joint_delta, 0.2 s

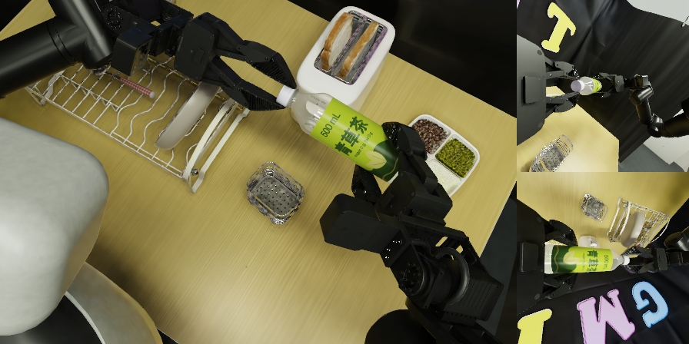R joints 7 -34 -13 -139 23 11 68, 445 -196 331, 65 54 -53, 67 -7 74, 61. L joints -33 37 -38 -95 5 -31 -47, 435 -50 356, 5 -99 -12, -59 7 -80, 30. Camera 140 -194 945, 28 18 -94, 54 -84 0

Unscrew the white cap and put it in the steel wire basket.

R501500500500500500502460 L518532501402691765467470
